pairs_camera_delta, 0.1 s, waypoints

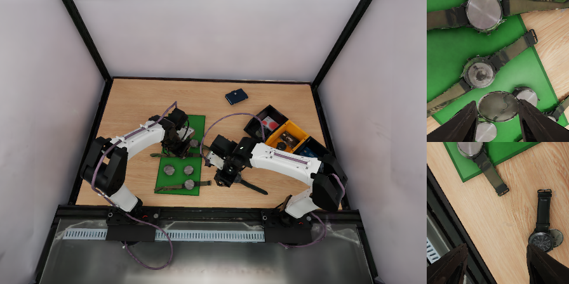R 36 140 910, -26 50 83, 43 -71 56, 55. L -134 45 1000, 19 42 89, 84 40 -37, 38. Camera 972, 3 -50 -87

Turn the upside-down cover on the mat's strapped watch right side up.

R: position x=-7 y=-24 z=-2 rotation rx=-4.6 ry=-3.7 rz=+20.0 grip=+1 | L: position x=+30 y=-27 z=-12 rotation rx=+8.5 ry=+14.4 rz=-5.0 grip=-6
